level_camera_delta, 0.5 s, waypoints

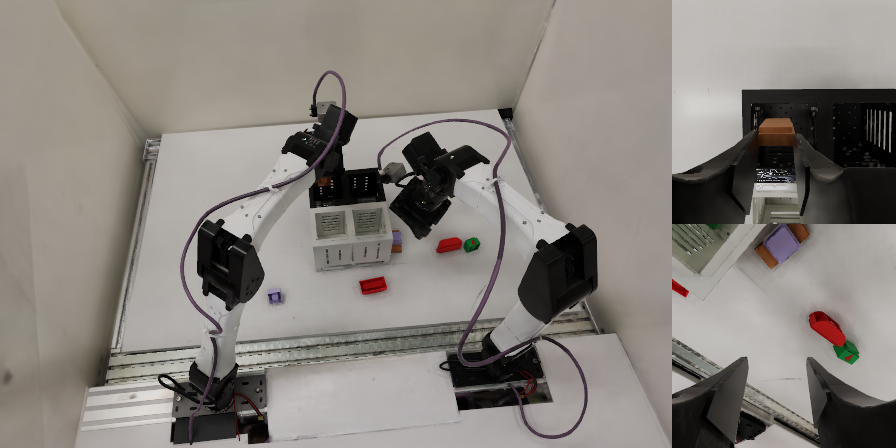R 180 805 496, -19 96 20, 62 -4 79, 48. L -46 762 637, -9 70 71, 99 2 10, 31. Camera 966, -2 85 53, 100 2 0

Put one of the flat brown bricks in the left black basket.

R555547483497441502506 L504496489497501499489
